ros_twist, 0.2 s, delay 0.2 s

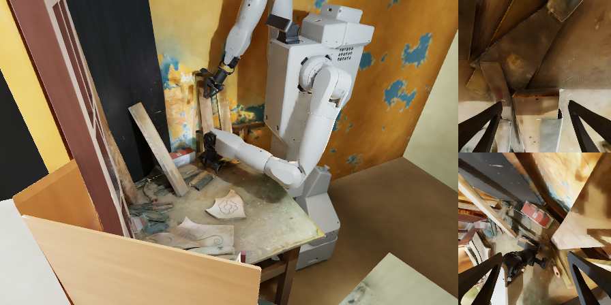R 402 -224 412, 59 -1 -80, -55 -74 -40, 90. L 446 -71 53, 4 -9 -100, -52 85 -10, 89. Camera 763 1096 981, -28 -78 -56, -94 34 0

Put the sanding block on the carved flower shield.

right_twist: {linear: {x: 0.000, y: 0.000, z: 0.000}, angular: {x: 0.00, y: 0.00, z: 0.00}}
right_gripper: {position: 0.090}
left_twist: {linear: {x: 0.000, y: -0.004, z: -0.055}, angular: {x: 0.00, y: 0.01, z: -0.01}}
left_gripper: {position: 0.087}
